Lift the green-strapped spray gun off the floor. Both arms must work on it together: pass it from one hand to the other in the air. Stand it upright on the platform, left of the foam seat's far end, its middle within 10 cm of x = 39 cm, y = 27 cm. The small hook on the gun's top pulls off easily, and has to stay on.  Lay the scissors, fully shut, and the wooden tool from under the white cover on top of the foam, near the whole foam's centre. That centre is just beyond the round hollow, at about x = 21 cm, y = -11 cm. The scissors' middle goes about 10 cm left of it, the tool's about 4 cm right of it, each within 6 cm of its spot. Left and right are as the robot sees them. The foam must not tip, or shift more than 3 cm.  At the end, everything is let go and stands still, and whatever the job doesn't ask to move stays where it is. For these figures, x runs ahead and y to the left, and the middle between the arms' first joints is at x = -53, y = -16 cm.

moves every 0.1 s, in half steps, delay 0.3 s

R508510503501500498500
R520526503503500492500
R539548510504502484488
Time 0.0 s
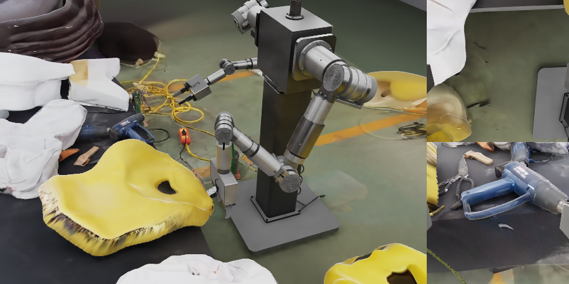C534 R454768737413539468466502594080e593740799 L508764533501600499470501595080e565742545

R554564515505504480488
R574580520507504475491
R585590524508504471494
R592590527508504471500
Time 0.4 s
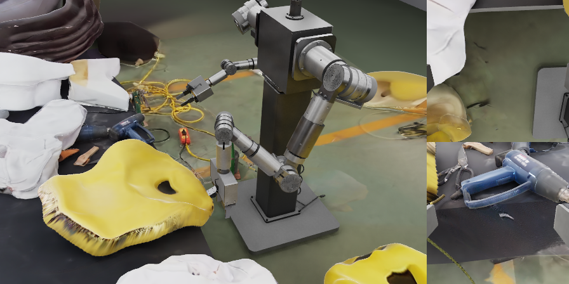C534 R460775739416546470467502595070e597738798 L508764533501600499470501595080e565742545

R599586527508506471500e556462473
R605582527509506469500e556460469
R608576526507506469500
R609570527506506470500
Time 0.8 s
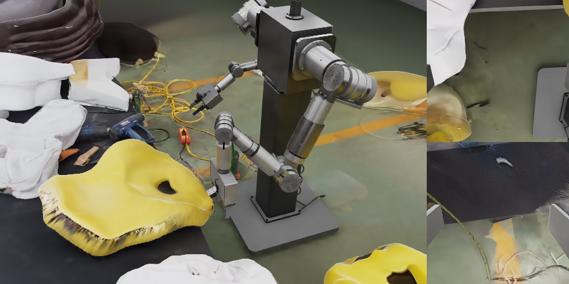C534 R477793744426563476472502596065e607731795 L508764533501600499470501595080e565742545

R611566527506504470500
R616560527509504469500
R617554529509506469500e542456471
R620548526506506470500
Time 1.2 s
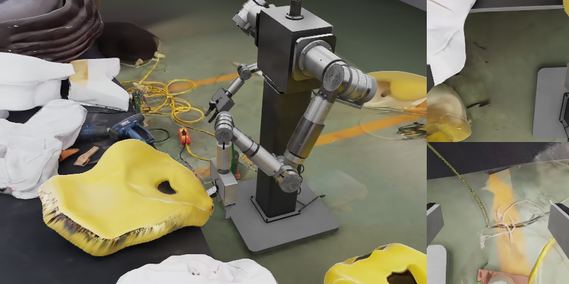C534 R499807750440578483476503597065e616723790 L508764533501600499470501595080e565742545

R622544527508506471500
R608536524508504473500
R595528519504504478500
R566518513504502484500
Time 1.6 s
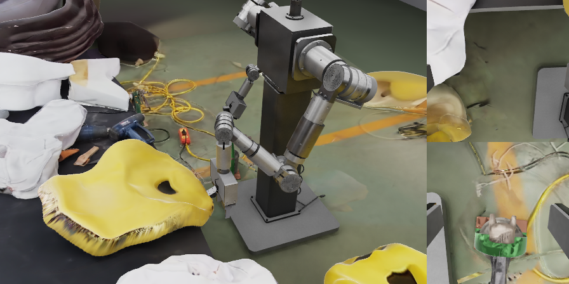C534 R522818757457590491481500598065e623715786 L508764533501600499470501595080e565742545

R547512506502500488500
R523506502
R515504501e506494489
R511502500e506496489
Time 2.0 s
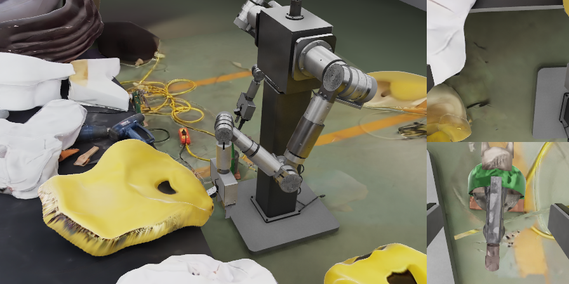C534 R535822760468594494483500598065e627710784 L508764533501600499470501595080e565742545

R510502497
R509502499
R509502499
R507502498
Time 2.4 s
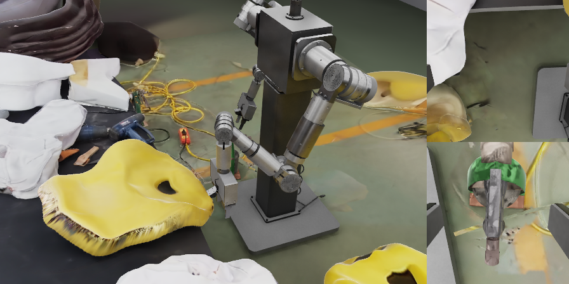C534 R535822760468595494483500599065e628710783 L508764533501600499470501595080e565742545

R504502499
hold
hold
hold
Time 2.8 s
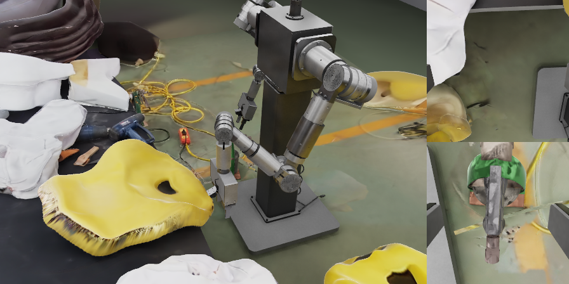C534 R536822760469595494483500599065e628710782 L508764533501600499470501595080e565742545

R501516498500502500500
R501532498502504501500
R499558496500506500500
R498576493498508499500
R489574494
R483566494
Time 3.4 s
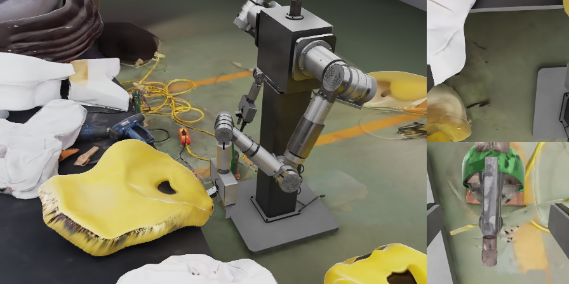C534 R537829761469595496485499599065e626713780 L508764533501600499470501595080e565742545

R480554495
R480546495
R488526498499500502460
R494506498501500503460
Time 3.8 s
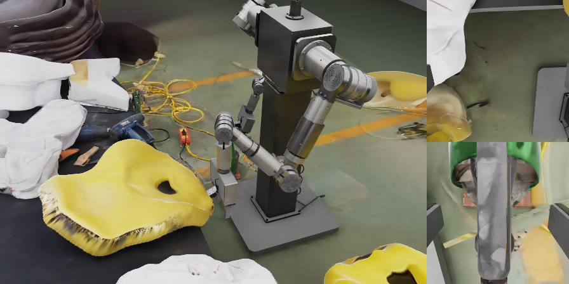C534 R535844760469595496488500599065e622721778 L508764533501600499470501595080e565742545

R498500499502500501460
R501500498500500500470
R500500500498500499473
R500500500498500499473
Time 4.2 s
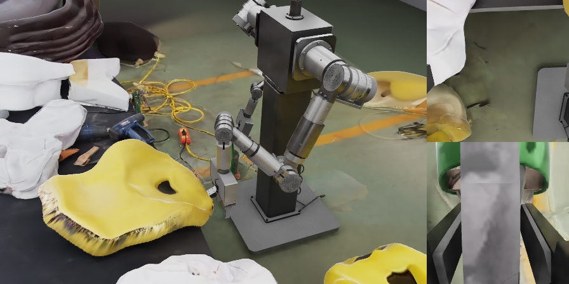C534 R533847759468595497488499599027e619725777 L508764533501600499470501595080e565742545

R500500500500500500473
hold
hold
hold
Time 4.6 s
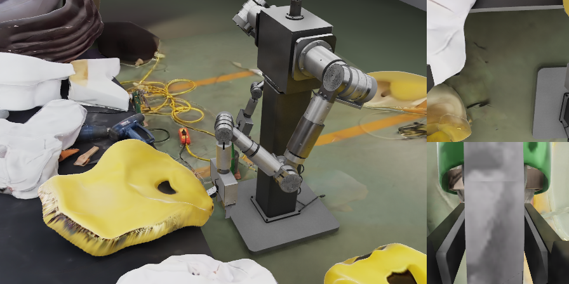C534 R533847759468595496487500599027e619724777 L508764533501600499470501595080e565742545

hold
R496492499
R492482497
R485462495 L501500509503496499500
R477446492 L503500520507494498500
R464428481501492503490 L504498542515486495500
R454414469501484503490 L506498560520478490500e480500531
R442416449499468502490 L506498583527474489492e477500547
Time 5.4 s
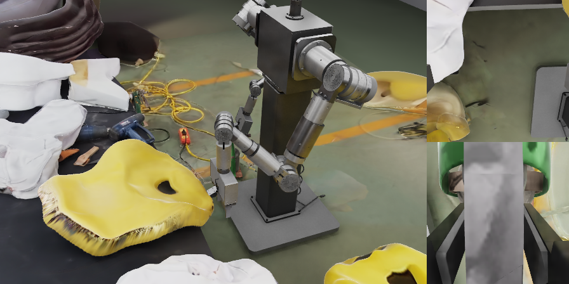C534 R532842758470595496487500599028e620724777 L509764535501600500469500595080e564742547

R436424435499454502490 L511498595532468488492
R431432433499450504490 L507496605534466487493
R431438433499450504490 L508496607534466487495
R433440433501450504490 L511498600534468487494
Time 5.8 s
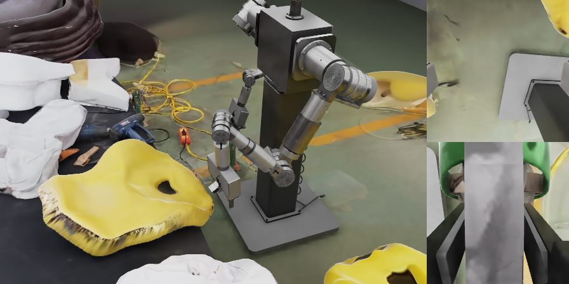C534 R522823748472595490466500594027e615728780 L511764551508597521448486584073e560742556

R434440430501450504490 L513498600534468487495
R437438426499450504490 L512498602534466487493e520520562
R440434423499450504490 L514498603534466487494e526522571
R448432420498450506490 L514498603535466485494
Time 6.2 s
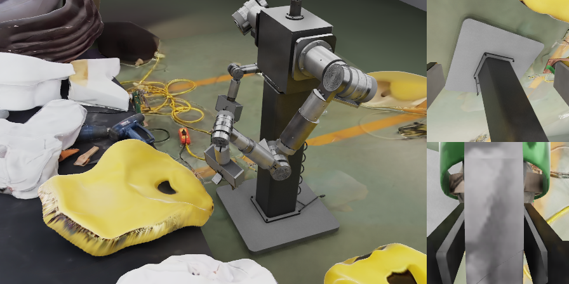C534 R511811734479596480433500575027e597742785 L513763573508587548426473561065e561745568

R454430415498450506490 L513498605535466485495
R463428413499450504490 L513496607534466487493e549520581
R468424406499450504490 L513496607536466488494e564522576
R477420398498452506490 L517500602535466485494
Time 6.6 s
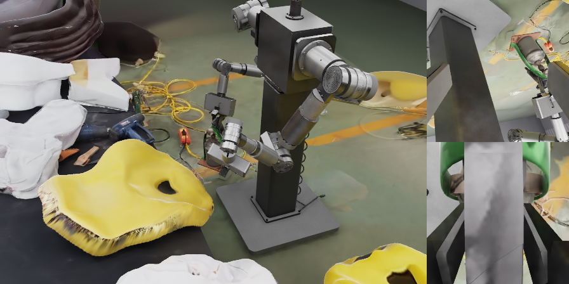C534 R503798717488596473410501544027e571755780 L516762594501572570410471532057e567749583

R485418393496452505490 L516498603535466485495
R497418390497450503490 L519502602535466485493e625532536
R504416389497450503490e376480390 L521506601534466482494e627520548
R506420394497454503490e388470396 L515520601531470484494
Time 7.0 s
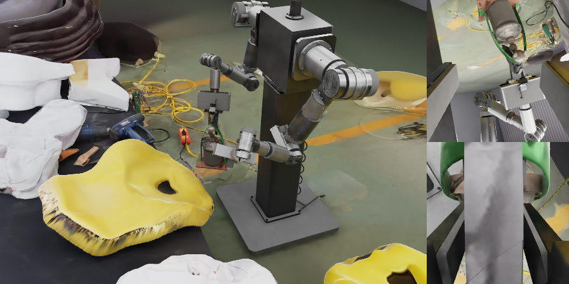C534 R501783698498596471400501508027e544760763 L517760616486551585403476498048e582753599

R504426406497458503490 L501524604533468484495
R504440423497466503490 L494530587526474486500
R504452436499472502490 L490536571519484490500e569498510
R505468457499480502490e451472465 L491526548513490494500e543502492
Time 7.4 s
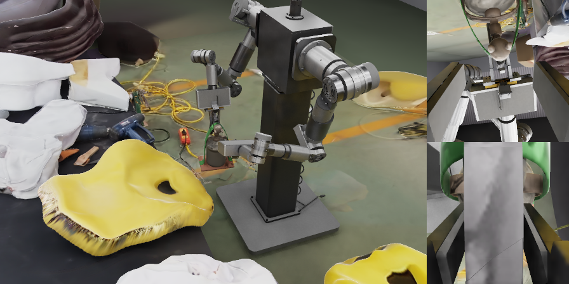C534 R503767677508595471404501474027e523756743 L516761638466530589406490468039e605757607

R503478474497488501490e457482489 L501520528506496494500
R494490492 L500510511
R497496497 Le508504488
Le508504488
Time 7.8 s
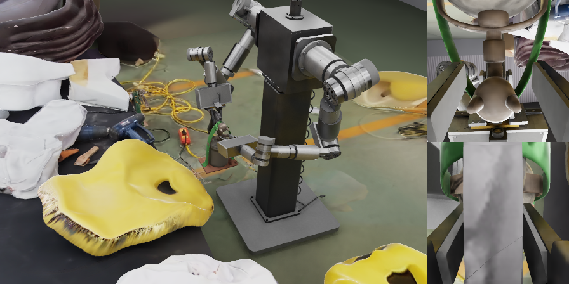C534 R505761667512595472408500460027e515751733 L513766648460524588409498459039e617756610

hold
hold
hold
L495502515501498503500
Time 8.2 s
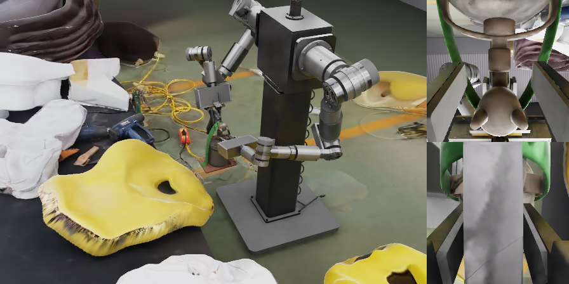C534 R504760667512595472409500459027e512750733 L513767649460523588409500458039e618757609

L488506528505498504500
L484508539508500503500e506508477
L479508546508500503500e504512465
L488508545
L485502541
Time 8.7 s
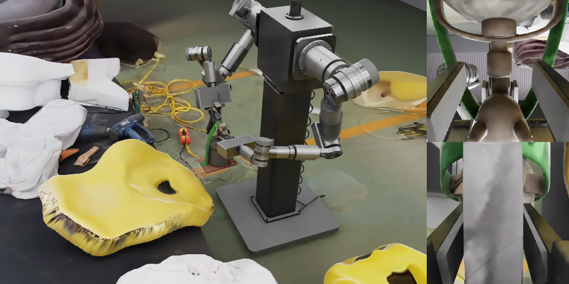C534 R504760667512595472409500459027e512750733 L510767654457519588410499457039e619756610

L485496537e493508478
L487494531e495514460
L499504515498502499461
L501502504500502500461
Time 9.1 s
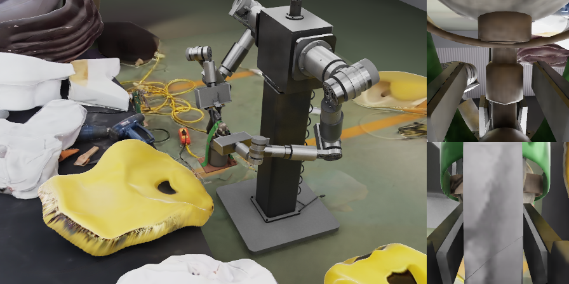C534 R504760667512595472409500459027e512750733 L506768663457517589410500457039e618757607

L502502501500500500475
L500502500498500499475
L502500501500500500475
hold
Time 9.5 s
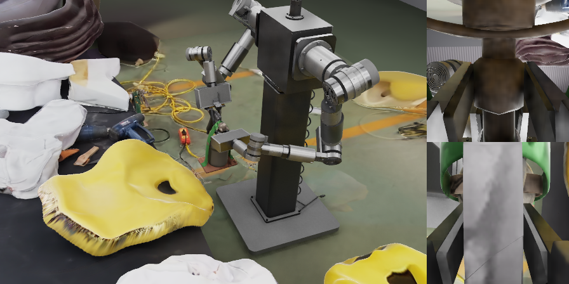C534 R505760667512595472409500458027e512750733 L506768664458517589410500457026e617759604

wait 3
R499500502500500500529
R499500502500500500529
R500500500500500500519
hold
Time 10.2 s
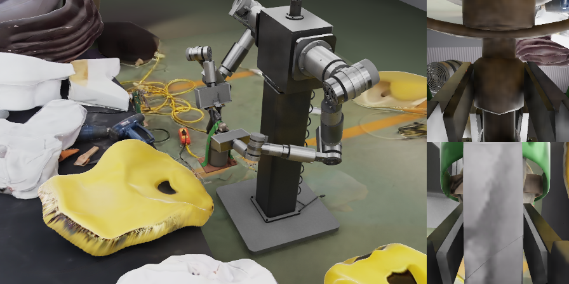C534 R504760667512595472409499458036e512750733 L506769664458518589410499457026e618759604

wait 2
R496486505
R495470509
R489434517 Le499512451
R487404525e422446470 Le500516434
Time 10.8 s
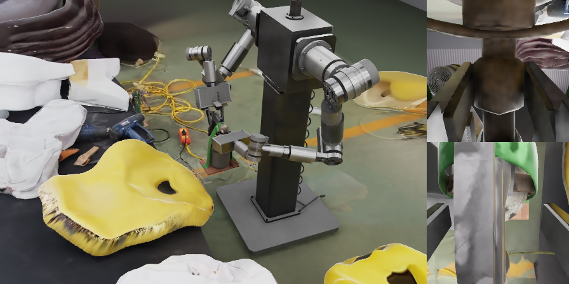C534 R504759667512595472409499458055e511749732 L507770664459519589409500458026e618759603

R457420542493518502500e409458523 L504506499
R425452567490534503500
R413488583489546500500 L497496501e496510439
R408510586485552499500e481520629 Le495512424
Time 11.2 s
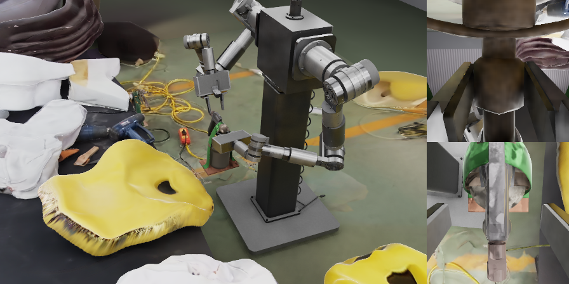C534 R501743673512594469407499463055e501744732 L507770664459519589409500458026e618760595

R405522581485554501500e493524649 L503498497
R399530581488554504500 L492482497498502499490
R396538565486554503500 L482454496496502499490e467506456
R394542551485554505500 L474434495e454506450
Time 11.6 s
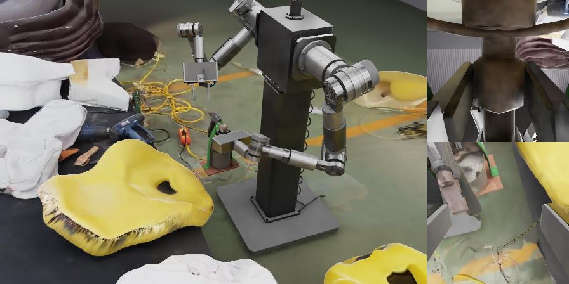C534 R482742689498590456400497499055e496745751 L507770664459520589409500458026e617761590

R395548539487552508508e559524579 L465410490496500501490
R395552526487550508508e562522558 L457396484492500497490
R396558518486548510506 L439392468496496501490e400492447
R397556510485548512500 L428396453499492502490e400486430
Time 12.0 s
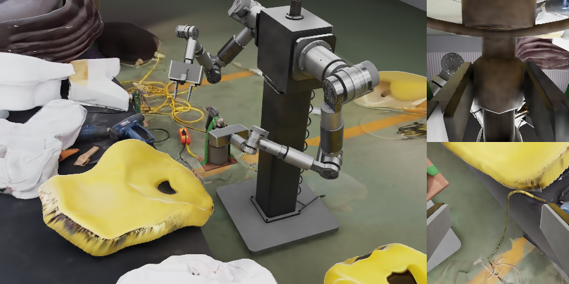C534 R460748698476584450407494535058e503750769 L503761663460524589409501459026e610762586

R402558507486546510506 L424420434497488503490
R401556505486546510505 L419432424499484504490
R399556502486546510505 L418438420501482503490
R399556498485546512500 L419442418501482503490e441476440
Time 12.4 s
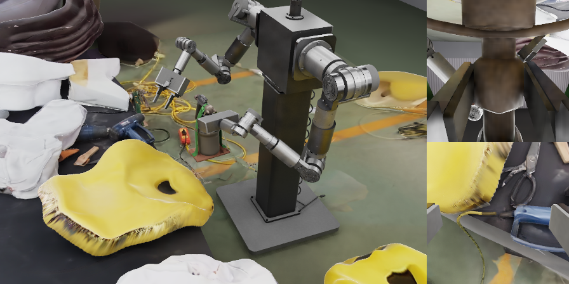C534 R432759702447573456431492572070e517756774 L488740652456529585411501454026e590759579

R414548497486540510505 L420446414501482503490e446476442
R430542494487532506500 L420450410501480503490
R451528495492522504500 L422454404501478503490
R472516494495512502500 L425458401501476503490
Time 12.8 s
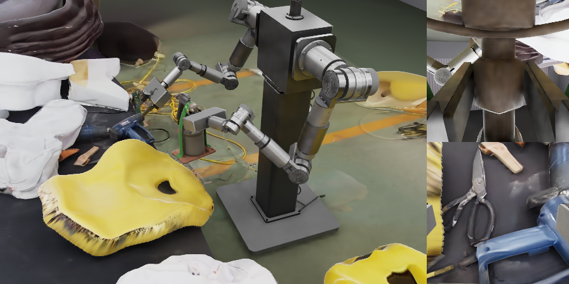C534 R409769704427562471461497592077e524758765 L472729633445529578418501442026e578755573

R486506497497506501500 L428462398501476504490
R499504497 L432464395501476504490e469480480
L434470389501472503490e470480489
L433466391503472503490
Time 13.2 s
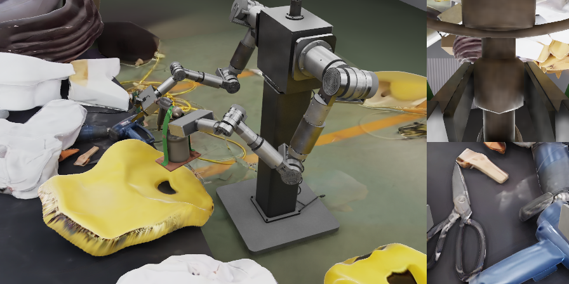C534 R402773703423559477472500596078e525759758 L456723612432529568429501429026e570751568

L435470390501472504490
L437474384499472504490e474480484
L442476384501472504490e471480492
L441472381502470507490
